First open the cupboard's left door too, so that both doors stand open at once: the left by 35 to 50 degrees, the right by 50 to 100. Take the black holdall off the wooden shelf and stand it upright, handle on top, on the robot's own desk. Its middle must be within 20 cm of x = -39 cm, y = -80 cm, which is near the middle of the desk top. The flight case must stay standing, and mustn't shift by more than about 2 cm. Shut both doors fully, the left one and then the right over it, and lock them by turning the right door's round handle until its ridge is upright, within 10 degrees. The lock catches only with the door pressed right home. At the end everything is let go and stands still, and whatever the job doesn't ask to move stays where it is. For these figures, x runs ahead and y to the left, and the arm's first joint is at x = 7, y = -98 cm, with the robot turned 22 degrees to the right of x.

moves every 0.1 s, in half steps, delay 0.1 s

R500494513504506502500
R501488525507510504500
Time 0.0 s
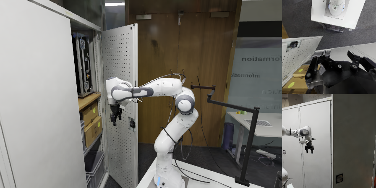C514 R455617505508599509472511405087e564557465

R504472560516524508500
R505456589525534512500
R507438622534548517500
R509426639539556520500
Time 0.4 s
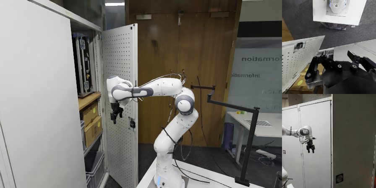C514 R455614513507599516462517409087e564557464

R510420650543562521500
R510420652545564522500
R508420651547564523500
R506420650546564520500
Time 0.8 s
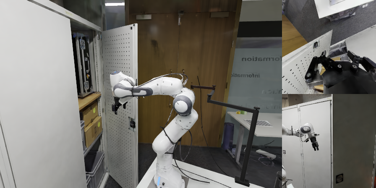C514 R458602539504593537431529433087e561557460

R503422651546564520500
R500422654544564520500
R499422656543564521500
R498422657543564521500
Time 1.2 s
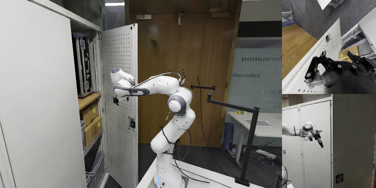C514 R460590561510583555412533466087e553556460

R497422659543564521500
R497422659545564522500
R498426653541560520500
R499432647539556520500
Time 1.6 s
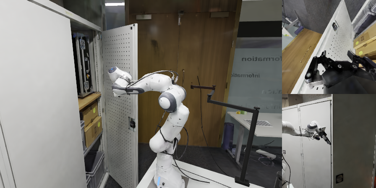C514 R462581580520572567404528499087e544553465

R506444628531544518500
R515456610524534514500
R527470585518522513500
R536478567514512512500
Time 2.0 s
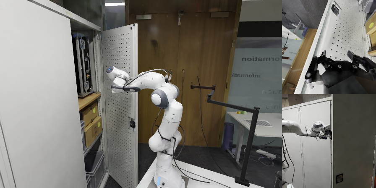C514 R464574599529563572404518523087e536552474

R543484557515502514500
R549486553520496519500
R563492558523492525500
R578496559528492529500
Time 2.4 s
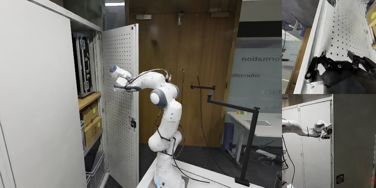C514 R467571608525560576404508525088e536552475

R587498559529490537500
R587502554529488541500
R582504552527486545500
R575506546524484546500
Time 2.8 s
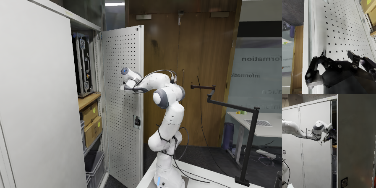C514 R477568620509552585403486519088e542552471

R567506544519482547500
R559506543516482548500
R551504541513482546500
R542504541510482547500
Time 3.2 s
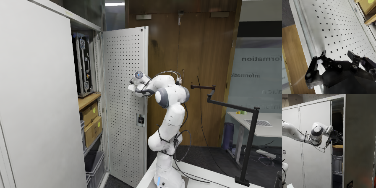C514 R489568630488540591409459506088e547553471

R529504537506484538500
R517506533505484531500
R506506523503486521500
R502504514502488514500
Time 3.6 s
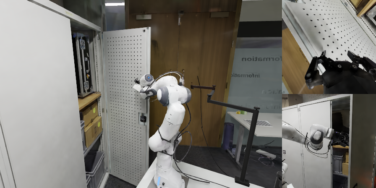C514 R494568635476535591418443500088e550553474

R497504505501492507500
R496504500501494503500
R495504497
R496504496
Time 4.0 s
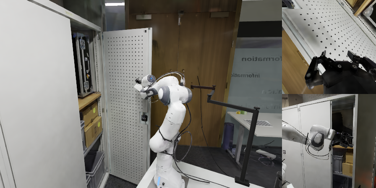C514 R494568637472533590420439498088e552553477

R497504496
R497504496
R497504496
R499504497
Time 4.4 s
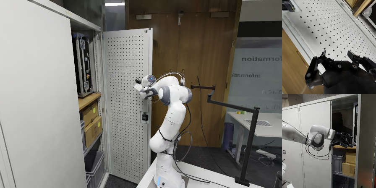C514 R494568637471533590420440497088e552553477

hold
hold
hold
hold
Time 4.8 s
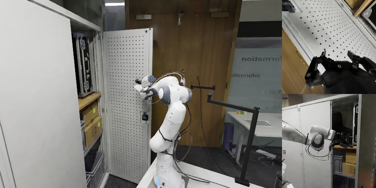C514 R494568637471533590420440496088e553553477

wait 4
R492500489502496501500
R483500480502490501500
R461500461506478501500
R444500446509470500500
R421502421513456500500
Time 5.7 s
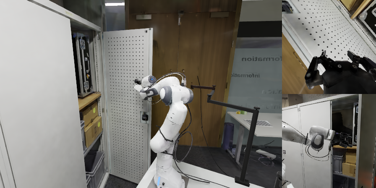C514 R490568634465531589421440490088e556554477

R406502402516448499500
R391502386519438498500
R386500374521434499500
R382494373522432500500
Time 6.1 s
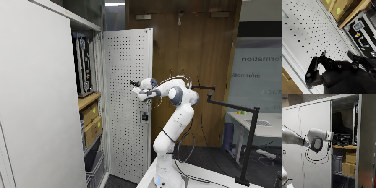C514 R475568622444524579426443465088e569558481

R381488374523430503500
R377478383525432503500
R374470393526432506500
R372460407528434507500
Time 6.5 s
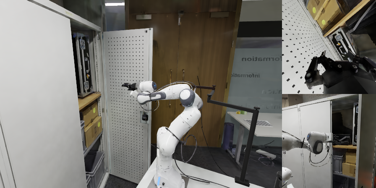C514 R455568604420516558444448436088e584568496

R370450420530436508500
R369438435530438511500
R368432446530440512500
R369428453529440514500
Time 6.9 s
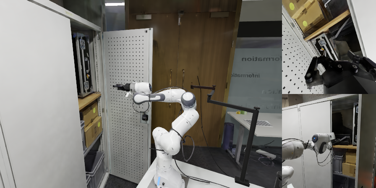C514 R432564588405507529471457415088e586583522

R370428460529440514500
R372428466530442515500
R374428471530442517500
R372428475529442519500
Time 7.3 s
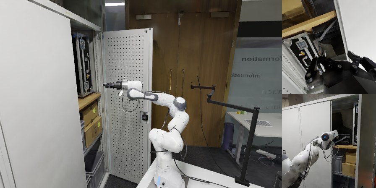C514 R409557576400501497502469405088e571602546

R374422475527442518500
R375418478524444519500
R376416481525446517500
R386418482523452516500e300472475
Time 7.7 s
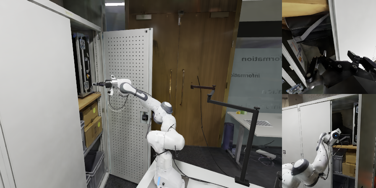C514 R387552564407497464536484408088e542616558

R396418484522458515500e313444450
R419422484519468512500
R436422486518478509500
R461426483513490504500
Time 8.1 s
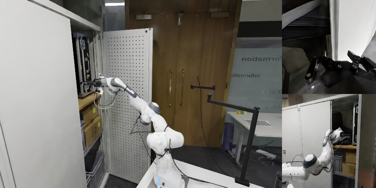C514 R368549554420495441559494420088e515615554

R480432481510498503500
R496440480508504502500
R505450480507506499500
R507456490507510499500
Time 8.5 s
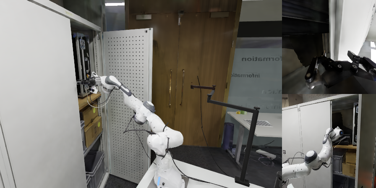C514 R360545544424495435565498424088e504612549

R506460492504512500500
R506464501503512499500
R507466508504512497500
R513468515504512497500
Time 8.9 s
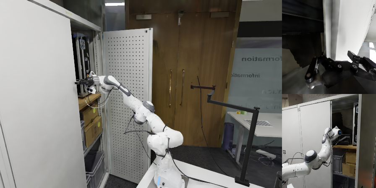C514 R359544539424495435565500424088e504611548

R513466518504512497500
R515466519504512497500
R517466520504510497500
R516466521504510497500
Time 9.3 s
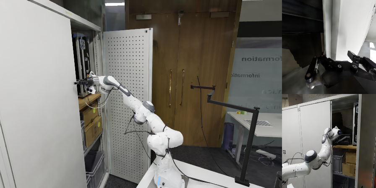C514 R358544538424495435565500424088e504611548

R516466521504510497500
R516468521504510497500
R514474521502508496500
R512484517501506498500
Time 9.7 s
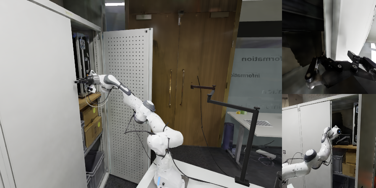C514 R360541539422496437563501422088e505609548

R506494514
R501500512
R498504508
R498502504
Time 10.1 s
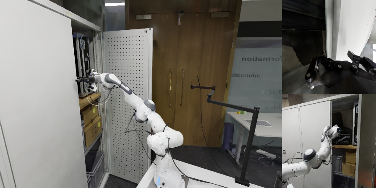C514 R361540541421497438562500421088e506608548

R499502502
hold
hold
hold
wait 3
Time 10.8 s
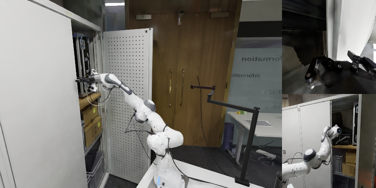C514 R361540541421497439561500421088e506608549

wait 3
R504498497
R510496498501500498494
R518494500501500498494
R530494499503500495492
R542494501504500493500
R561492499506500492493
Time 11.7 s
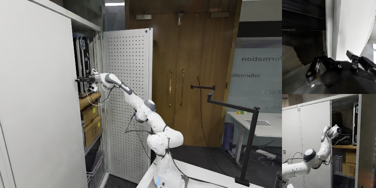C514 R362539541421497439561500421080e507608549

R575490493507498490495
R596490487511498487491
R611488479512496484495
R626488471514496480491
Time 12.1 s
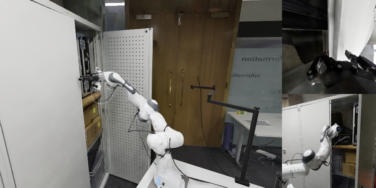C514 R372537542420500439561500420068e516607552

R637486463515496478495
R644488457516498477491
R648488448517498475495
R646492443517498475492
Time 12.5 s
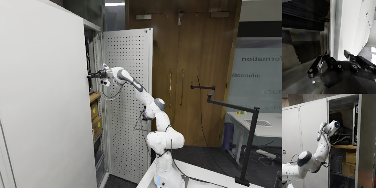C514 R392532539421509439561501421059e531604554

R646494436517498475500
R642496434515498474494e618452474
R639498431514498471500e614452467
R635500431514500471495
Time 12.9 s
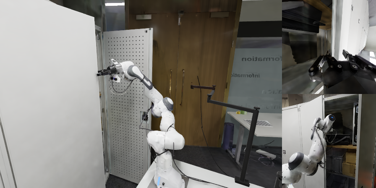C514 R412528532422519440562503421053e545601553

R631500429514500471500
R625500428514502471495
R622498424513500473500
R617498422513500473500
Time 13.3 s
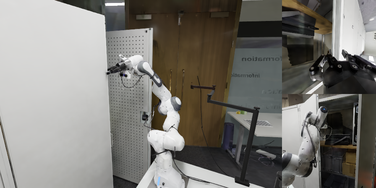C514 R435524520425532442561503421047e560596548

R612496417512500475500
R605496418511500474500
R599496417511500474500
R590496422510502476500e547454445
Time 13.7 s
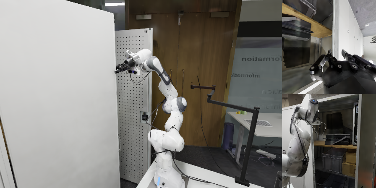C514 R451521509427541444562503422047e567593544

R582496425510502476500e541454444
R570498432509502478495
R561498439509502478495
R547498450505500480500
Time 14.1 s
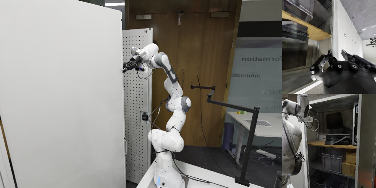C514 R465519495430549448562503421041e573589538

R540496460504500482500
R527498473501500485500
R517498484500500487500
R508498497499500488500
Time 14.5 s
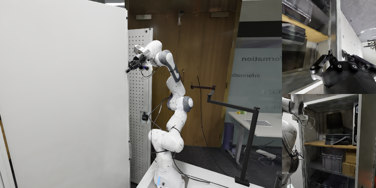C514 R470519489432553449562503422042e575587535

R499498506500502491500
R497498510498502490500
R497500510500502491500
R498502508500502491500
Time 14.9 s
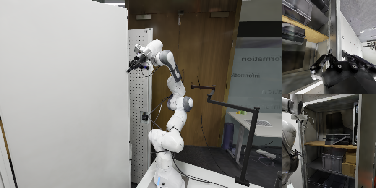C514 R471518489433553449562503422042e575586535

R496502507500500491500
R497502505500500491500
R496500504499500493500
R496500503
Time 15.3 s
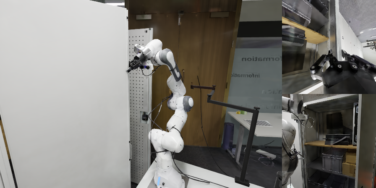C514 R471519489434556449561500421042e575585534

hold
hold
hold
hold
